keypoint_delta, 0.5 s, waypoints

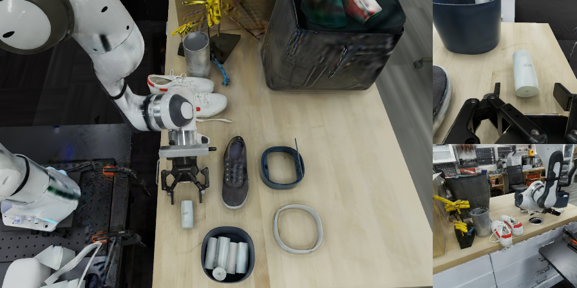R -98 827 225, 6 47 -88, -100 -1 -7, 78. Camera 845, -1 89 46, 100 1 0

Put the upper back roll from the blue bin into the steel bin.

R499498499495500501504500501
